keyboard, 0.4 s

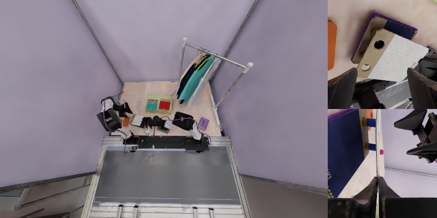R -228 881 356, -96 24 12, -23 -97 7, 3. L -371 854 402, 48 87 15, 82 -50 27, 72. Camera 962, -3 88 47, 100 3 0

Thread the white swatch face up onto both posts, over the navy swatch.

R> d2 f2 s1 x3
